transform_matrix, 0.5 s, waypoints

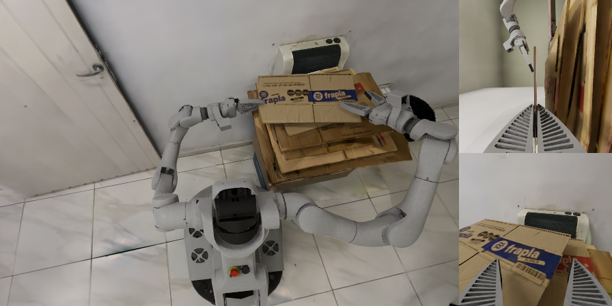R 422 -535 937, 84 35 -41, 38 -92 0, 119. L 478 -160 879, 6 -99 9, 3 -9 -100, 3. Camera -195 30 1735, 46 -3 -89, -8 -100 -1
right matrix: 0.374 0.384 0.844 0.422 0.155 -0.923 0.352 -0.535 0.914 -0.001 -0.405 0.937; gripper: 0.119
left matrix: -0.998 0.026 0.063 0.478 -0.065 -0.090 -0.994 -0.160 -0.020 -0.996 0.092 0.879; gripper: 0.003

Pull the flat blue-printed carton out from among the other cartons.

right matrix: 0.374 0.384 0.844 0.422 0.156 -0.923 0.351 -0.535 0.914 0.000 -0.405 0.937
left matrix: -0.967 0.017 0.256 0.472 -0.256 -0.093 -0.962 -0.101 0.008 -0.995 0.095 0.874; gripper: 0.000
